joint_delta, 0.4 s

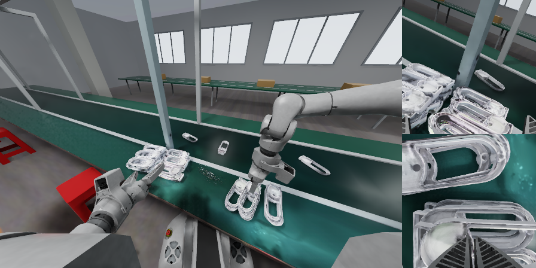R joints 39 -62 -121 -129 -55 71 35, 182 -214 100, -1 0 -100, -80 60 1, 4. L joints 141 -17 -10 -168 -17 31 -12, 215 256 207, 94 -2 -35, 10 -95 30, 119. Base. Camera -117 26 611, 84 0 -55, 0 -100 0

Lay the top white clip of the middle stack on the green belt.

R542513480501513495490496 L500500500500500500500499 B500500500
